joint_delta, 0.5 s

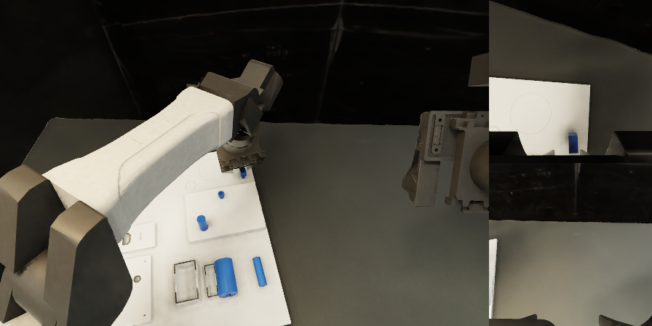R joints 1 72 70 -41 1 1, 336 -250 218, 73 -1 -68, -1 -100 0, 73. L joints -29 138 126 -56 -19 -42, 477 20 53, 46 12 -88, 29 -96 2, 30. Camera 131 -18 539, 59 5 -80, 3 -100 -3

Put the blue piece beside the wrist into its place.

L488516527495477505499
